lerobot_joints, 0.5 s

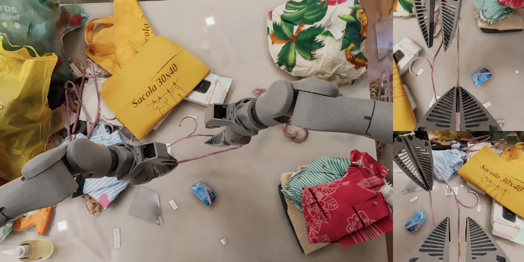R joints 28 -53 -96 -124 54 -48 25, 397 25 130, 1 51 -86, 100 -3 0, 36. L joints 45 81 18 -148 -44 60 -33, 317 129 123, 12 -42 -90, -97 -25 -1, 3. Camera 175 -27 1056, 24 9 -97, 2 -100 -9
{"right_j1.pos": 28.1, "right_j2.pos": -52.8, "right_j3.pos": -95.7, "right_j4.pos": -123.8, "right_j5.pos": 54.2, "right_j6.pos": -48.4, "right_j7.pos": 24.5, "right_grip.pos": 30, "left_j1.pos": 45.2, "left_j2.pos": 80.9, "left_j3.pos": 18.1, "left_j4.pos": -148.0, "left_j5.pos": -44.5, "left_j6.pos": 60.4, "left_j7.pos": -32.8, "left_grip.pos": 3}

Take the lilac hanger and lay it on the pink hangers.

{"right_j1.pos": 27.4, "right_j2.pos": -52.4, "right_j3.pos": -96.2, "right_j4.pos": -123.1, "right_j5.pos": 53.2, "right_j6.pos": -47.6, "right_j7.pos": 24.2, "right_grip.pos": 29, "left_j1.pos": 45.2, "left_j2.pos": 80.9, "left_j3.pos": 18.1, "left_j4.pos": -148.0, "left_j5.pos": -44.5, "left_j6.pos": 60.4, "left_j7.pos": -32.8, "left_grip.pos": 0}
